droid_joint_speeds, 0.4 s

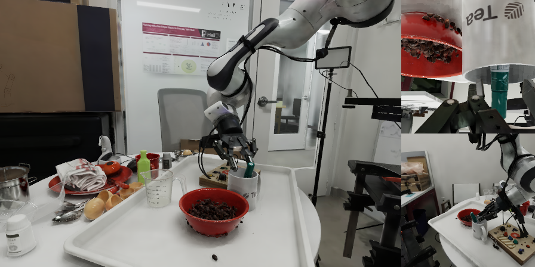R joints -49 59 32 -92 -2 99 -145, 475 -71 118, -48 63 -61, -80 -61 0, 40. Camera 357 495 315, 39 -90 -18, -91 -40 2

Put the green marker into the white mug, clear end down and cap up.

[-0.05, -0.18, 0.07, 0.10, 0.06, -0.28, 0.04, 0.00]
